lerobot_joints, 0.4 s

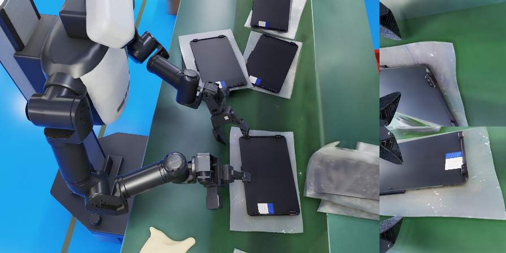R joints -10 -19 26 -101 -115 -21 -59, 520 -147 41, 54 19 -82, -83 -5 -56, 86. L joints -12 15 -33 -99 127 -26 50, 500 33 31, 53 -37 -76, 84 6 55, 85. Camera 404 -660 1242, -7 52 -85, 99 14 0
{"right_j1.pos": -10.5, "right_j2.pos": -19.4, "right_j3.pos": 26.3, "right_j4.pos": -100.8, "right_j5.pos": -115.0, "right_j6.pos": -20.5, "right_j7.pos": -59.0, "right_grip.pos": 93, "left_j1.pos": -11.7, "left_j2.pos": 15.1, "left_j3.pos": -33.4, "left_j4.pos": -98.6, "left_j5.pos": 126.9, "left_j6.pos": -26.5, "left_j7.pos": 50.2, "left_grip.pos": 92}

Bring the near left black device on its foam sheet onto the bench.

{"right_j1.pos": -7.1, "right_j2.pos": -21.6, "right_j3.pos": 25.6, "right_j4.pos": -111.6, "right_j5.pos": -112.8, "right_j6.pos": -24.1, "right_j7.pos": -66.7, "right_grip.pos": 92, "left_j1.pos": -9.8, "left_j2.pos": 17.9, "left_j3.pos": -35.5, "left_j4.pos": -110.1, "left_j5.pos": 124.2, "left_j6.pos": -33.3, "left_j7.pos": 56.5, "left_grip.pos": 92}
